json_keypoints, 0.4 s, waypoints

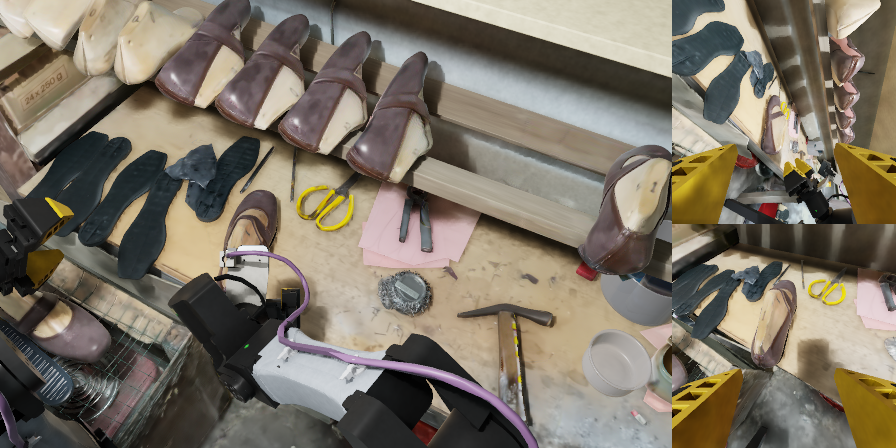R 285 133 105, 77 25 -59, 28 -96 -5, 87. L 261 393 201, 85 -39 -35, 17 -42 89, 92. Camera -78 -79 814, 59 14 -80, 24 -97 1
{"right": {"points": [193.2, 103.1, 176.6, 270.1, 184.3, 107.8, 299.8, 81.8, 102.9]}, "left": {"points": [158.6, 439.6, 242.3, 270.6, 369.2, 250.6, 251.4, 416.6, 150.6]}}

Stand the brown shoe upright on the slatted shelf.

{"right": {"points": [189.6, 115.5, 168.5, 271.1, 190.1, 97.4, 296.7, 86.1, 98.2]}, "left": {"points": [155.0, 432.6, 243.9, 267.4, 362.5, 250.5, 242.2, 403.5, 148.2]}}
